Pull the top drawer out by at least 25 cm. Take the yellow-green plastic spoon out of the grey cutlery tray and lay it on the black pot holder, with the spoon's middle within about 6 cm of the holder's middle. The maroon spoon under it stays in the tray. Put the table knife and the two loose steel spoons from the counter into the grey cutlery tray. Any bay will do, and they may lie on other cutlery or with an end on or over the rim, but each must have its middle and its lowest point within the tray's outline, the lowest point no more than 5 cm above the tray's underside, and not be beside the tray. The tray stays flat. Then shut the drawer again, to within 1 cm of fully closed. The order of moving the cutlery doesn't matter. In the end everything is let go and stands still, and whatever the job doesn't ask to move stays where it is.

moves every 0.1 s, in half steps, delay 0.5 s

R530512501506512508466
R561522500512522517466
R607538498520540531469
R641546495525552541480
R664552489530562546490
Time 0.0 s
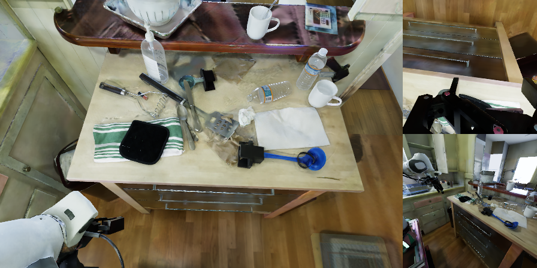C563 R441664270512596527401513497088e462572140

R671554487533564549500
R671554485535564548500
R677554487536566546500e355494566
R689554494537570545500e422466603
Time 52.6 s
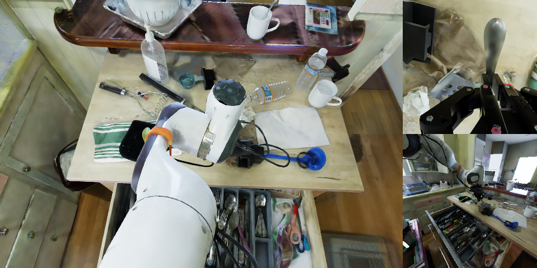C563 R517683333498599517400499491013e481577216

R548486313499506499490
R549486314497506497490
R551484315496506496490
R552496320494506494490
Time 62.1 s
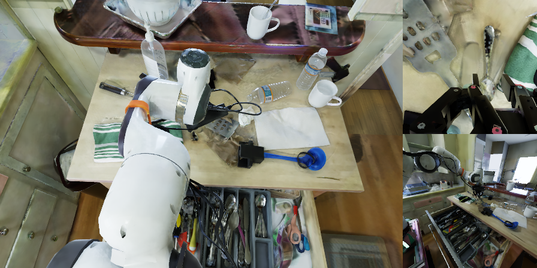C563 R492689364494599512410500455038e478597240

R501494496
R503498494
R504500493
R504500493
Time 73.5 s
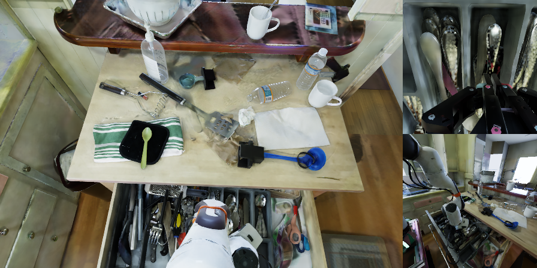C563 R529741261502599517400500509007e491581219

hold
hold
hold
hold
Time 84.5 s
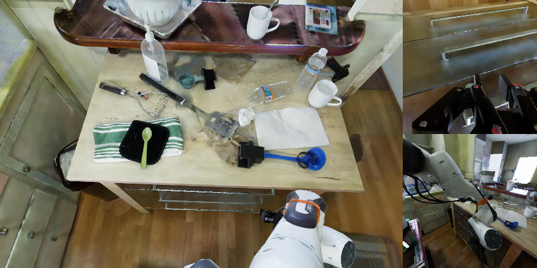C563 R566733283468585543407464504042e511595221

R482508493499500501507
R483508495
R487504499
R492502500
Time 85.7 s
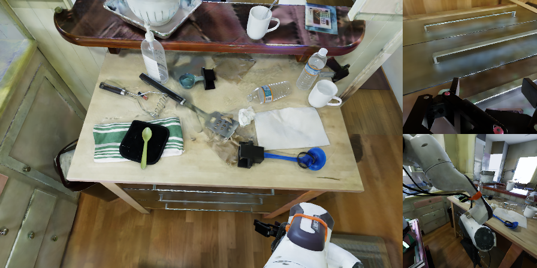C563 R561727277467584543408462503088e507587216

hold
hold
hold
hold
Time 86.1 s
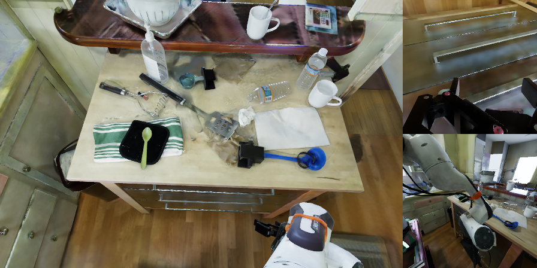C563 R561727277467584543407462503088e507587216

hold
hold
hold
hold
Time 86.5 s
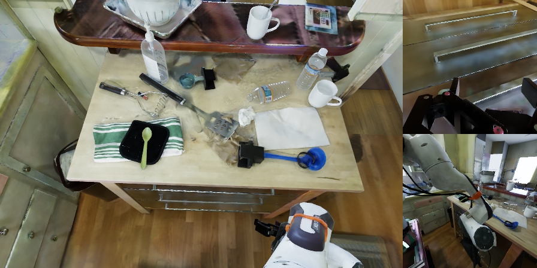C563 R562727277468584544407462503088e507587216

hold
hold
hold
hold
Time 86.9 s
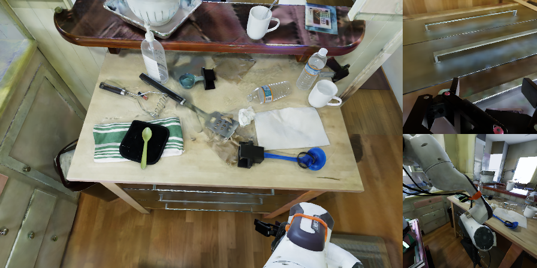C563 R561727277468584544407462503088e507587216

hold
hold
hold
hold
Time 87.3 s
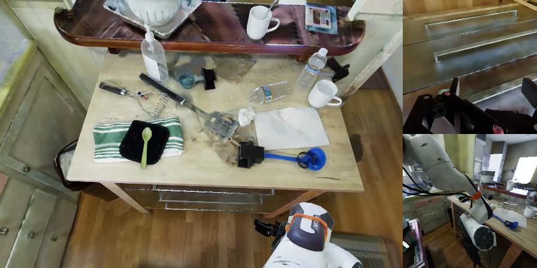C563 R561727277468584544407462503088e507587216

done
